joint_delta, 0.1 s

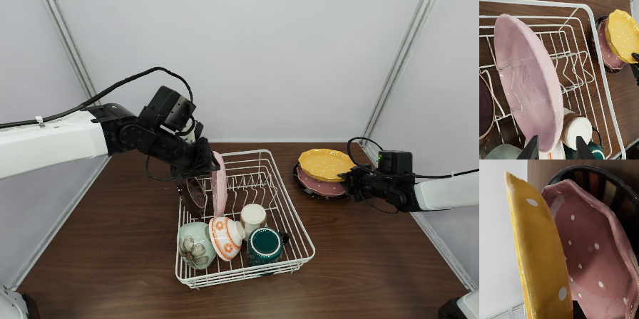R joints 5 94 38 23 -13 82, 422 -330 85, 80 28 -53, -50 -18 -85, 17. L joints -44 96 86 -40 5 -45, 322 75 218, 41 -52 -75, -12 -85 51, 30. Camera -87 5 582, 77 0 -63, 0 -100 0

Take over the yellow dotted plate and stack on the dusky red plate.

R499536477557491494483 L497547509529495499499
